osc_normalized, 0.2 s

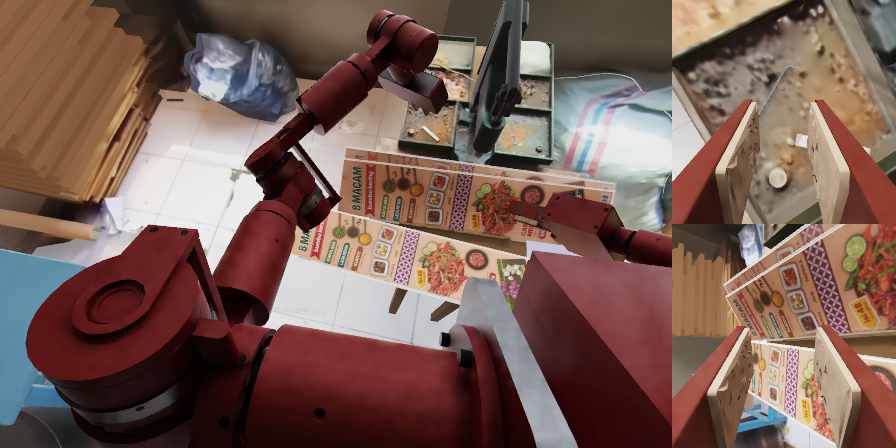R 314 17 825, 49 65 -58, -2 -65 -76, 27. L 610 188 730, 28 -34 -90, -54 -83 14, 20. Camera 27 244 1387, 37 14 -92, 16 -98 -8

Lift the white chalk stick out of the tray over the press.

[0.000, 0.000, 0.000, 0.000, 0.000, 0.000, 0.25, -0.031, -0.003, 0.006, 0.000, 0.133, 0.350, 0.31]
